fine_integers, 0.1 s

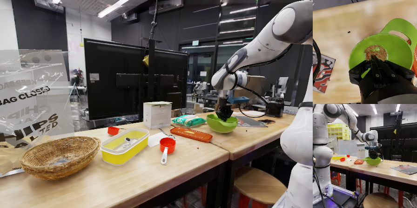R 441 -291 54, -2 -3 -100, 22 97 -3, 6. Camera -25 579 323, 80 -58 -18, -58 -81 3
44059,-29097,5392,-3480,-31085,447,641

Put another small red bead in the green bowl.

44627,-28965,4338,-3534,-31248,8,21
